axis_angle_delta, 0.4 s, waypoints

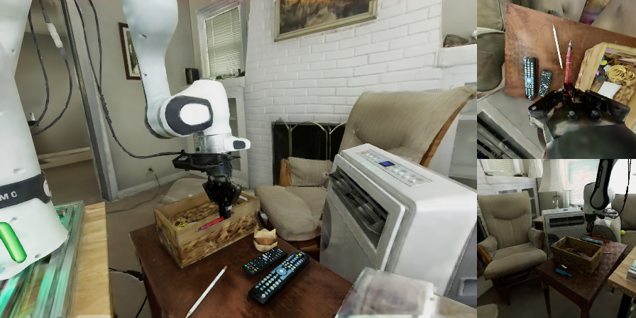R 411 -19 153, -1 -9 -100, -33 94 -9, 8. Camera 177 -549 452, 46 85 -25, 87 -49 -7

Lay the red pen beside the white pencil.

position: -4.7 -10.4 -2.4; rotation: 0.39 0.02 0.92 14.3; gripper: 0.0
